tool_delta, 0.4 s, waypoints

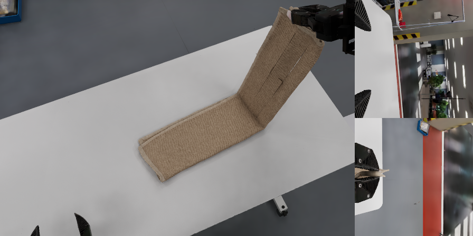R 294 650 605, -29 59 75, 93 -1 37, 10. L -324 944 175, -34 10 93, 94 6 34, 95. Camera 1064, 0 90 44, 100 0 0

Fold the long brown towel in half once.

R511447493501500500490
